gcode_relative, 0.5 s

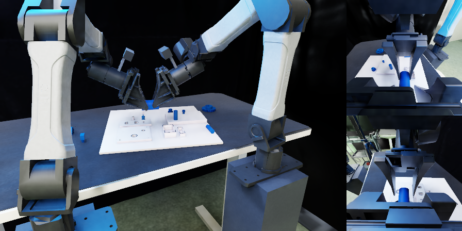R 325 -68 113, 24 85 -47, 96 -26 1, 29. L 337 -30 111, -23 -86 -45, -96 26 -1, 57. Camera -364 195 344, 85 -40 -35, -43 -90 -1

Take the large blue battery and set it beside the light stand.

T1 G91 G1 X0.0 Y0.0 Z0.0 A0.0 B0.0 C0.0 S0.0
T2 G91 G1 X-0.2 Y-0.3 Z0.7 A0.0 B0.0 C0.0 S54.8
